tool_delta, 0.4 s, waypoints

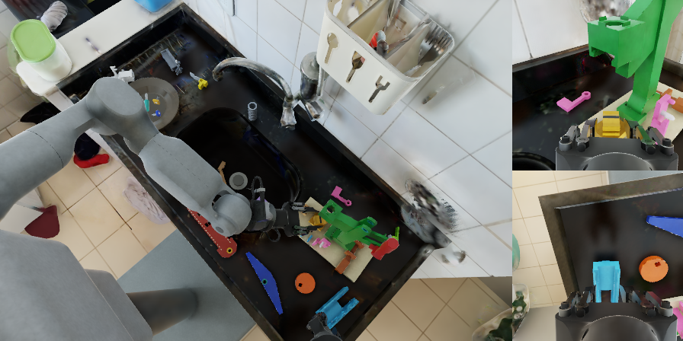R 176 823 -93, 27 94 20, -58 0 81, 37. L 179 879 168, 86 51 8, 8 1 -100, 42. Camera 1080, 0 94 34, 100 0 0

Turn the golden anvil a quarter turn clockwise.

R500500501500500500501 L500500500499501500458
